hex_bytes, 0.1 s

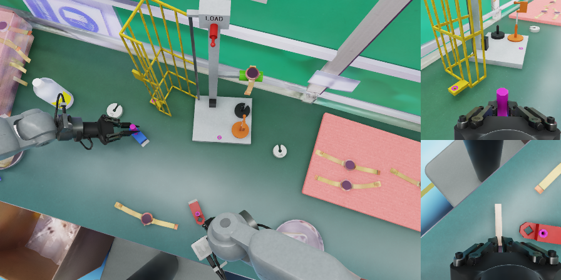R 6 951 -67, -11 99 -7, -55 0 83, 10. L -243 935 265, 82 54 17, 20 0 -98, 17. Camera 997, 0 97 24, 100 0 0

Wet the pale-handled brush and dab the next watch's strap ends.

8077F7802800800800FFF800800800800800800FFF
